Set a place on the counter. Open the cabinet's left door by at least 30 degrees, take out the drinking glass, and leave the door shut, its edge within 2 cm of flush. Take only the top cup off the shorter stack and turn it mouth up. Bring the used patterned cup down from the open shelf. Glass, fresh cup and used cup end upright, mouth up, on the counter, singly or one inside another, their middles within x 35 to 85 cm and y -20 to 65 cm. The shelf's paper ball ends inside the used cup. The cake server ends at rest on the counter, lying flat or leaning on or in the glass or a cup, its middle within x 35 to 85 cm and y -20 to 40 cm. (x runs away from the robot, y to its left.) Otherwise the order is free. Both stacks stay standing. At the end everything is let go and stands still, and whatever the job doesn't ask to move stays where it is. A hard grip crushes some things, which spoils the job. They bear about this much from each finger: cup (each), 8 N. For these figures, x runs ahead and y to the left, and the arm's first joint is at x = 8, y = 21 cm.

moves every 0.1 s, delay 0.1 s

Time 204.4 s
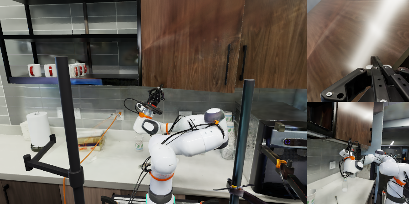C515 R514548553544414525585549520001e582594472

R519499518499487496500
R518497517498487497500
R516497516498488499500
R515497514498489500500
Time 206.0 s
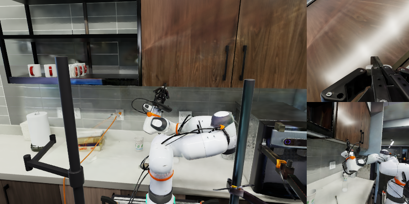C515 R519548563534414538581548535001e585594459

R511498504
R511498504
R507507491
R504516478
R501533474
R498546470
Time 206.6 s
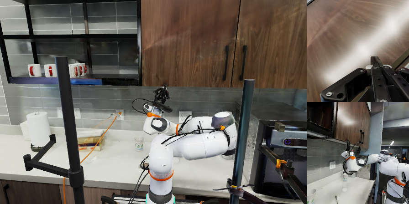C515 R519551562534415540580548535001e586595458

R498554470
R497556472502500502500
R497538477503500502540
R496520483503500502540
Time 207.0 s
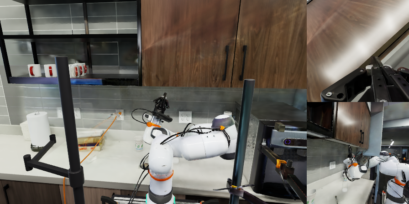C515 R519568557535416542580550534003e587598457

R496505487504500501540
R497498488504500501540
R497498488504501500540
R498498488504501500540
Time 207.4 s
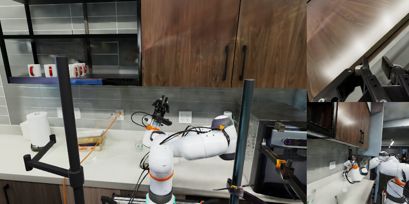C515 R519569556535416541579550535038e587599458

R497499490503501500540
R497500494502501500540
R497500497501501499533
R498500499500501499525
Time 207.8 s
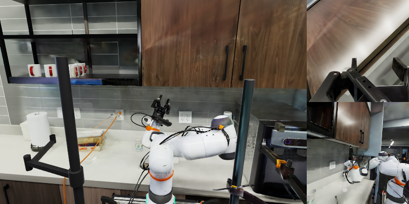C515 R518569553536415539579550536072e586599459

R499500500500501499516
R501500500500500499508
hold
hold
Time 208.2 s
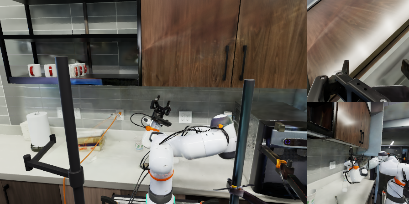C515 R518569553535415539579549536088e586599459

hold
hold
hold
hold
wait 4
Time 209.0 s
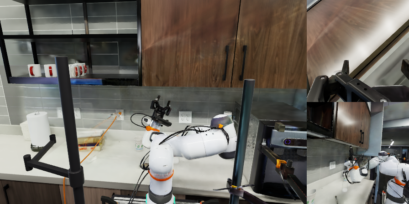C515 R518569553535415538580549536088e586598459

hold
hold
hold
hold
hold
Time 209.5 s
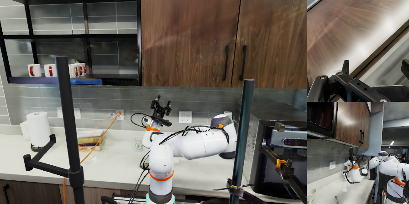C515 R518569553535415538579549536088e586598459

hold
hold
hold
hold
